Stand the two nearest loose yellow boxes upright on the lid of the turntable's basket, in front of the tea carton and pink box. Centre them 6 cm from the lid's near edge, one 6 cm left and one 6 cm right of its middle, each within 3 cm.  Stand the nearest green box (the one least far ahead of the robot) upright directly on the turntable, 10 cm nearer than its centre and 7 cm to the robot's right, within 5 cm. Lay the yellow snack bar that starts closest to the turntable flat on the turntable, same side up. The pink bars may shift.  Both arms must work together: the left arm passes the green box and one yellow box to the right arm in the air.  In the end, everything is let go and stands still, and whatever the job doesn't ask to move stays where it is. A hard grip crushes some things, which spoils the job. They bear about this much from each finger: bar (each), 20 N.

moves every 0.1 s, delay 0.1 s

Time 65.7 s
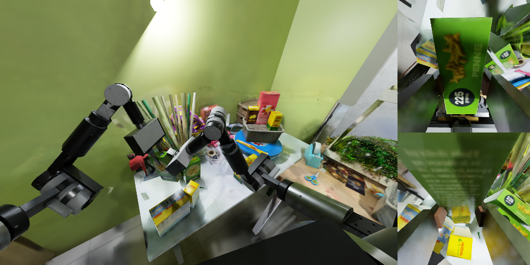C535 R468614341443579522536500593032e559623332 L461607344531594489536500593034e392588306 E486534

R500499500500500500505 L500500500500500500529
L500500499500500500510
hold
hold
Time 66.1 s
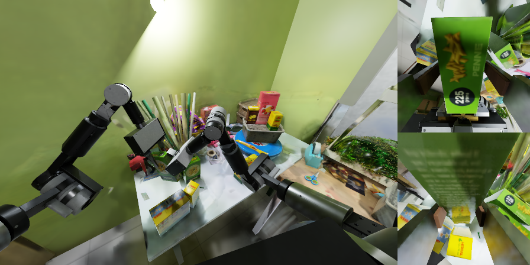C535 R468614341443579522536500593033e559623332 L461607344531594489535500594062e392588306 E486534

hold
R503495499 L496495501
R507491498501500501500 L493490503
R507489497501500502500e497503495 L493489504
R507489497500500502500e496503494 L493489503
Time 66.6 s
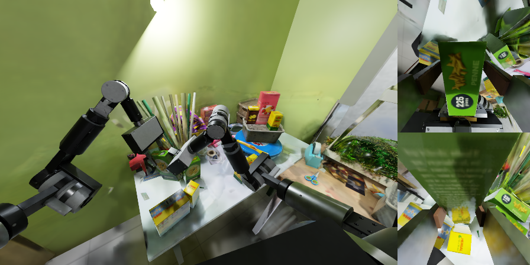C535 R470611341442578523536499593033e559623332 L459604345531594489535500594062e391586306 E486534

R507489497500499502500 L492489503
R507490497501500502500 L492489503
R507490497 L493489503
R508489498501500502500 L493489503
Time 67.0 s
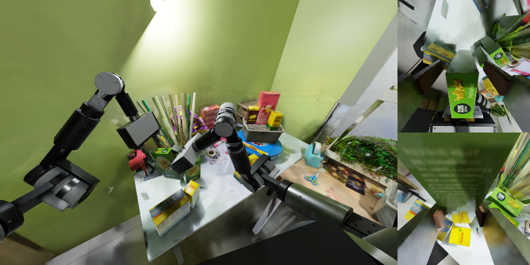C535 R473607339440576523536500593033e558623331 L455600346531594489535500594062e389582306 E486534

R507489498e497501496 L492489503
R507490497500500502500e495501496 L492489503
R504493497 L496494501
R502497499
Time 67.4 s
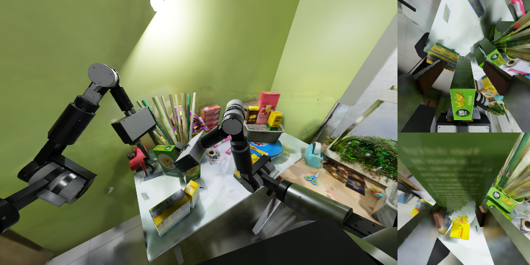C535 R476602338437574524535500594033e557622331 L452596347531594489535500594062e388579307 E486534

R502498500
R502498500
R501498499
R501497499501500501500
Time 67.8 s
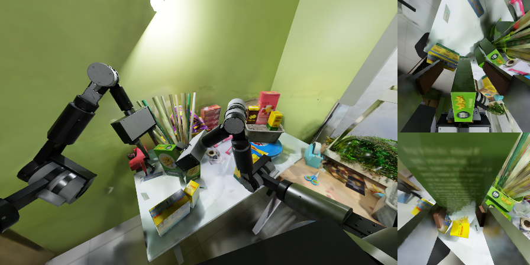C535 R477601338437574524535500594033e557622331 L452595347531594489535500594062e388579307 E486534

R501497500e497502496
R501499500e496502495
R501499499
R502498499
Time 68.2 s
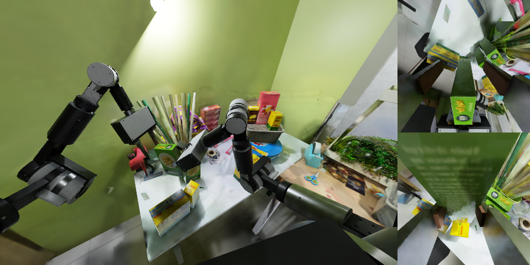C535 R474599343437574525537500593033e552621333 L449594352531594488537500593062e384578313 E486534

R501498499
R501498500
hold
hold
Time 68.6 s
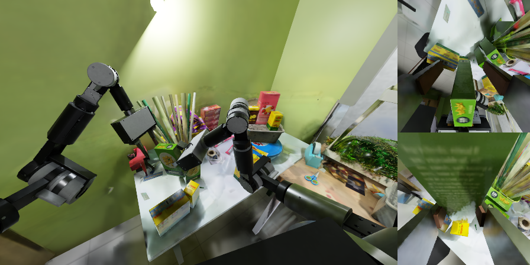C535 R474599342437574525537500593033e552621333 L449594352531594488537500593062e384578313 E486534

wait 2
B498499494
B496498488
B494497484
B492496480
B491496479
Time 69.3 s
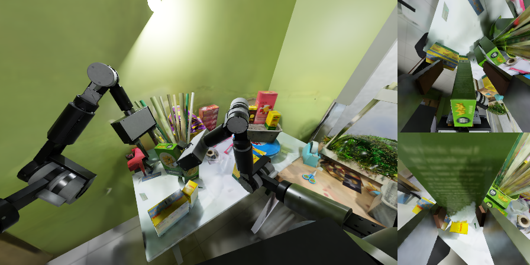C535 R478600338437574525536500593033e556622330 L453595347531594489536500593062e389579307 E486534

B490496478
B490496478
B489496478
B489495478
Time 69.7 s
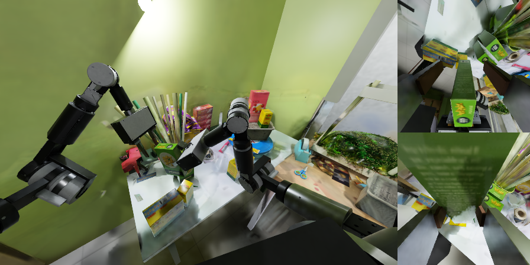C535 R478598345437574525536500593033e555620337 L452594354531594488536500593062e388577314 E486534

B489495478
B490495478
B490496477
B490496477
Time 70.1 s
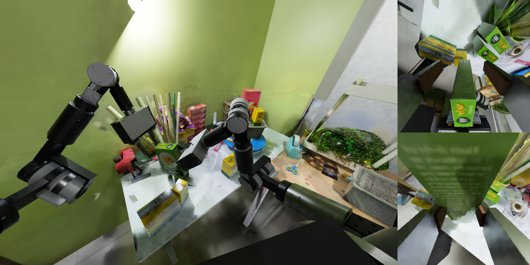C535 R480599340437574525536500593033e558621331 L455595349531594488537500593062e390578310 E486534

B490496477
B490495478
B490495478
B490495478
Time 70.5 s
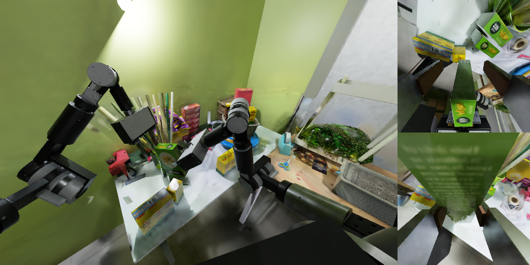C535 R477596340437574525537500593033e555618331 L452592349531594488537500593062e387575310 E486534

B490495478
B489496477
B489496477
B489496477
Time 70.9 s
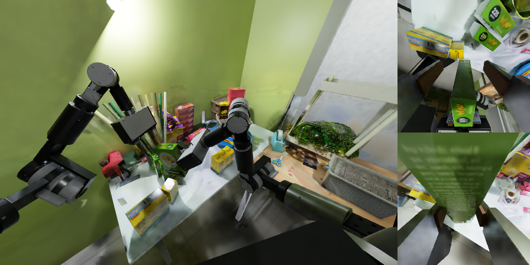C534 R480596340437574525537500593033e558618332 L454592349531594488537500593062e390575310 E486534

B490495478
B490495478
B490495478
B490495478
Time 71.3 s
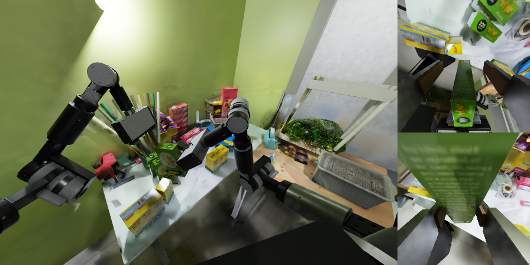C535 R479596340437574525536500593033e557618332 L454592349531594488536500593062e389575309 E486534

B492496483
B495498489
B497499494
hold
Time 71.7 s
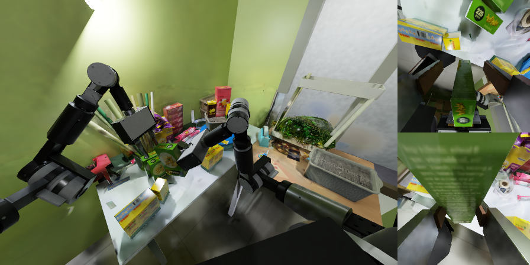C535 R478598340437574526538500593033e555620330 L452593349530594488538500593062e387577311 E486534

hold
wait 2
R500498507500502502500e502503499
R503495529499507507500e507509497
R511493558499515511500e513517495
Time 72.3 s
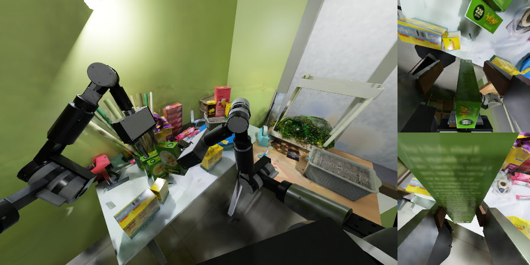C535 R478597343436571528541501591033e556621330 L452593349530594488538500593062e387577311 E486534

R527495584500522513500e518522492
R548503603501527513500e522527490
R573515614502531510500e526529487
R599528613503533505500e528529486
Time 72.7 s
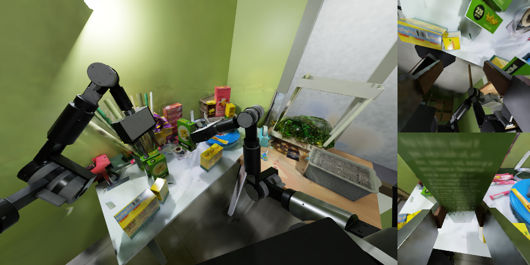C535 R495596384438558553570510571033e564631326 L452593349530594488538500593062e387577311 E486534

R617539599503534500500e528527484
R623545578503532496500e527525484
R615543555502526493500e524521485
R594535534500519493500e518514489
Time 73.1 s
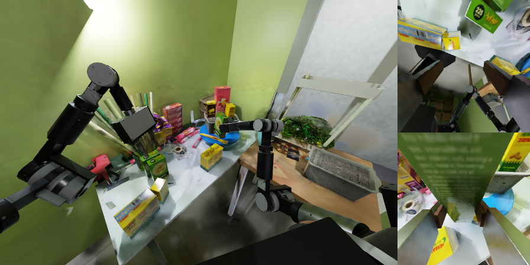C535 R546611423472554580595505529033e576642320 L452593349530594488538500593062e387577311 E486534

R556522516500511496500e511509493
R519509505500504498500e505504496
R503502500
hold
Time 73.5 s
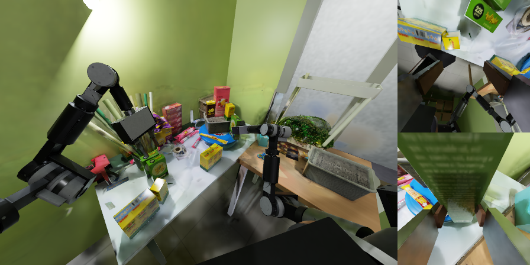C535 R566619430487555583599500515033e580645317 L452593349530594488538500593062e387577311 E486534

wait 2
L500501500e500499500
L500503500502504501500e500500500
L501507499504510502500e500501500
L501511498506514502500e498503500
L501514498507517503500e497504500
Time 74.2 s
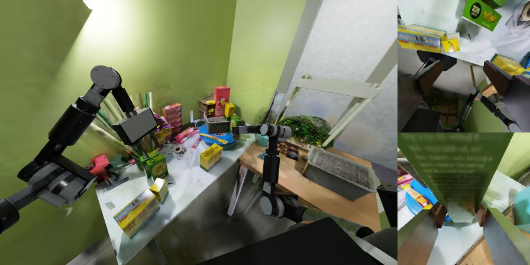C535 R566619430487555583599500515033e580645317 L452596349528596489548496588062e387577311 E486534

L501517497507520503500e497504500
L501519495507523504500e497506499
L501521494508525504500e497506499
L502522493508527504500e496507499
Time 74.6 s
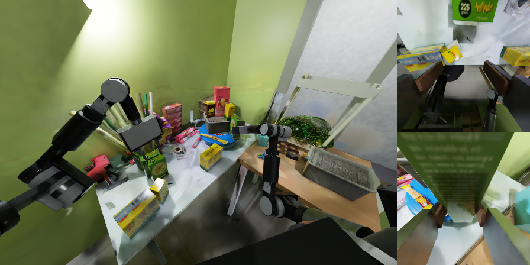C535 R566619430487555583599500515033e580645317 L453603347519598493574490566062e386579311 E486534

L501523492507529505500e497506499
L501523492506529505500e497506499
L501523491505528505500e497506499
L500523490504527505500e497506499
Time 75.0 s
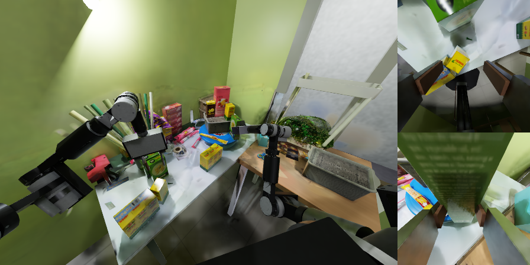C535 R566619430487555583599500515033e580645317 L454613344510599497596491526062e384582310 E486534

L500522490503526505500e497506499
L501519490502524504500e498506499
L500517491502520503500e497506499
L500514492502516503500e497505499
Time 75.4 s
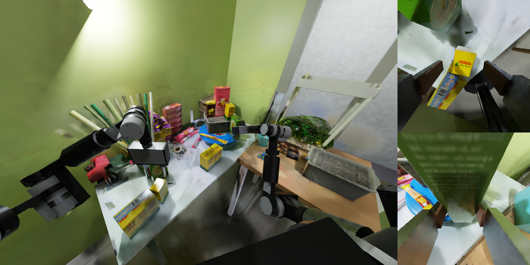C535 R566619430487555583599500515033e580645317 L454622339503600499599497487062e384584310 E486534

L500510494501512502500e499503499
L500506497500507501500e499502500
L499502499e499500500
hold
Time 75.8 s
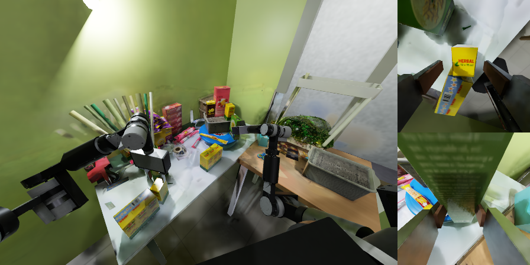C535 R566619430487555583599500515033e580645317 L454626337500600500596500472062e383586310 E486534

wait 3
R500503504 L501506500500502500500
R499507507 L502511500500504500500
R499509506 L501512500e510526495
R500509506 L501512500499501500500e514532493
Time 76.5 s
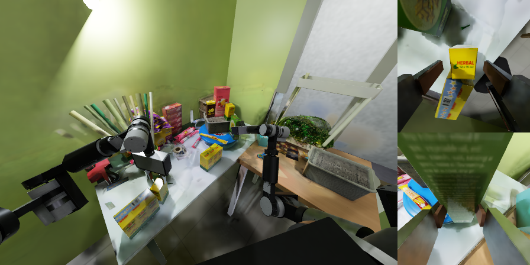C535 R566621432487555583599500515033e581646317 L454629338500600500595501469062e383588309 E486534

R500509504 L503513499
R500508502 L501513500
R500508501 L500513500e509524492
R500509501 L499512500e512528491
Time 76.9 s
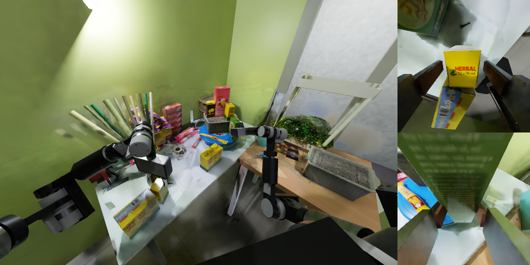C535 R566625433487555583599500515033e581647315 L454635338500600500595500468062e387597307 E486534

R500505500 L502513498
L501513499
R500500500500500501534 L500507500500500500495
R500500500500500501534 L500501500500500500495e504507497
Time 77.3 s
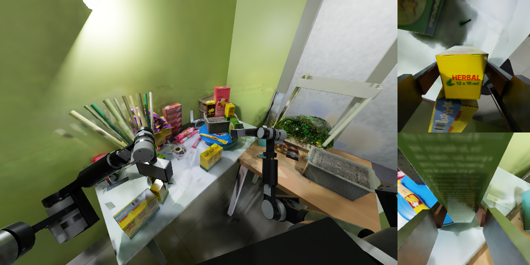C535 R566627433487555583599500515043e581648314 L454640338500600499595500468060e389605304 E486534

R500500500500500500513 L500500500500500500489e504506497
L501500499500500499489
L500500500500500500489
L500500500500500500489
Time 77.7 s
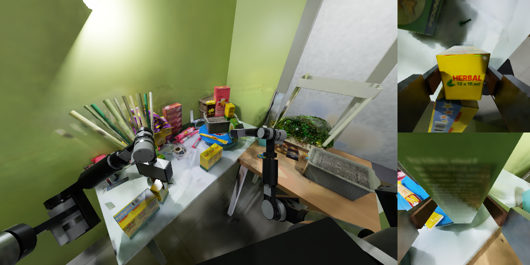C535 R566627433487555583599500515066e582648314 L454640338500600499595500468047e390606304 E486534

L500500500500500500489
L500500500500500500489
L500500500500500500489
L500500500500500500495
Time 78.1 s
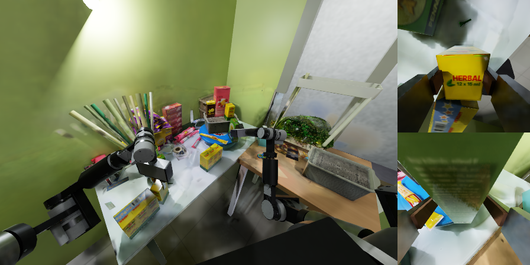C535 R566627433487555583599500515066e582648314 L454640338500600499595500468042e390606304 E486534

L500500500500500500495
R501495497 L501494501500500500495
R501490493 L502489502500500500505
R501489492 L503488502
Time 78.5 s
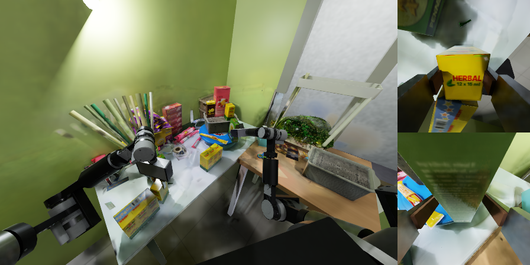C535 R566625432487555583599500515066e581648314 L454638338500600499595500468042e391605304 E486534

R501489492 L504488501e510498501
R501488493 L506488499e512499500
R502488493 L508489498
R502489492 L507489499
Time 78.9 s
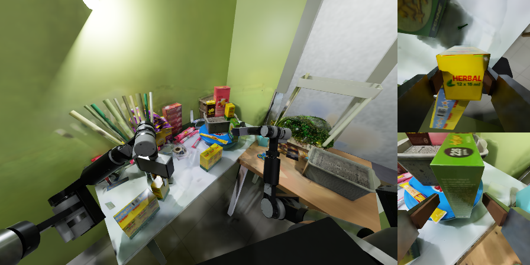C535 R567621429487555583599500515066e581647316 L456633338500600499595500468042e395603305 E486534

R501489492 L507489499
R501489493 L507489499
R501489493 L507489498
R501488492 L507489498
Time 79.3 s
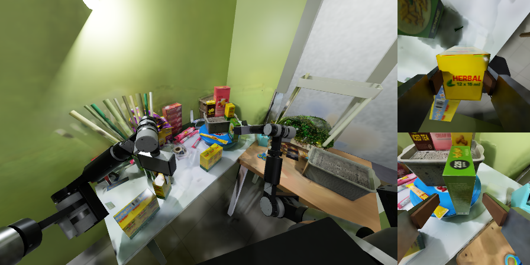C535 R567616425487555583599500515066e580646317 L459629337500600499595500468042e398600306 E486534

R502488492 L507489499
R501493496 L504494499
L501498500
hold
